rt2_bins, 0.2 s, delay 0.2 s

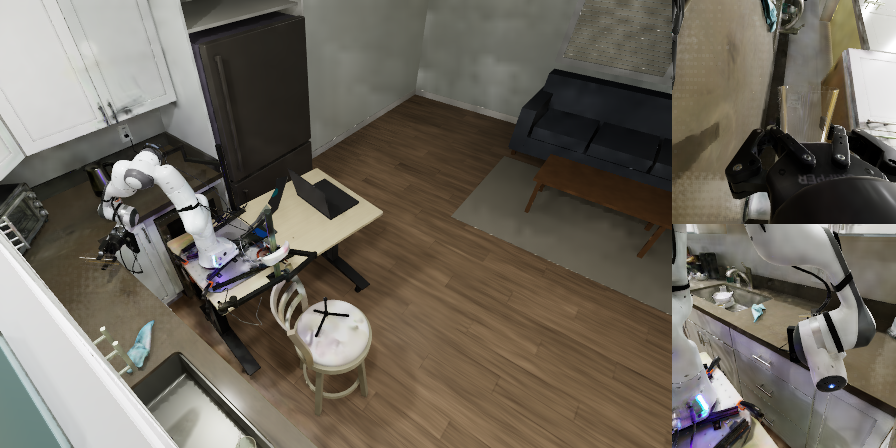R 471 -118 140, 68 73 -2, -7 9 99, 70. Camera 423 1527 1480, -49 -55 -67, -74 67 0

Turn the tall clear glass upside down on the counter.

0 124 107 124 90 89 128 108
